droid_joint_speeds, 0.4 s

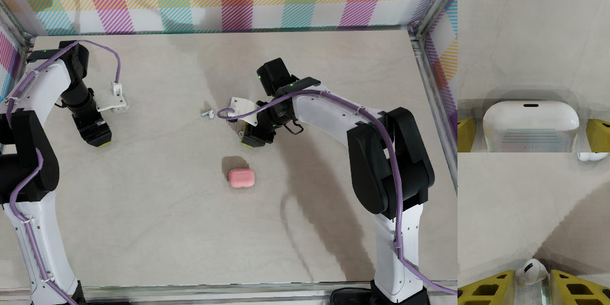R joints 24 127 91 -36 -24 -50, 416 -52 16, 10 48 -87, 98 -21 -1, 24. L joints 3 135 110 -66 0 66, 451 328 15, -1 0 -100, -89 -46 1, 80. Camera -6 2 812, 42 -1 -91, -3 -100 -1

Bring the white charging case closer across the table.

[0.00, 0.00, 0.00, 0.00, 0.00, 0.00, 0.81, -0.01, 0.00, 0.00, 0.01, -0.01, 0.00, 0.30]
